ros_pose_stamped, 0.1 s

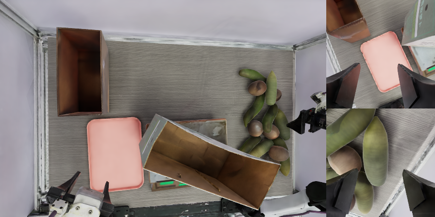R 386 -517 91, 23 24 -94, 27 -95 -17, 76. L 284 290 380, 71 -29 -64, -38 -93 0, 65. Camera 455 204 852, -1 -17 -99, 0 -99 17
right_pose: {position: {x: 0.3864, y: -0.5165, z: 0.0909}, orientation: {x: -0.977, y: -0.126, z: -0.133, w: 0.106}}
right_gripper: {position: 0.0762}
left_pose: {position: {x: 0.2837, y: 0.2900, z: 0.3803}, orientation: {x: 0.888, y: -0.173, z: 0.418, w: 0.084}}
left_gripper: {position: 0.0648}

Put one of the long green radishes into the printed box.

right_pose: {position: {x: 0.3804, y: -0.5067, z: 0.0519}, orientation: {x: -0.981, y: -0.103, z: -0.109, w: 0.125}}
right_gripper: {position: 0.0769}
left_pose: {position: {x: 0.2837, y: 0.2899, z: 0.3802}, orientation: {x: 0.888, y: -0.173, z: 0.418, w: 0.084}}
left_gripper: {position: 0.0650}
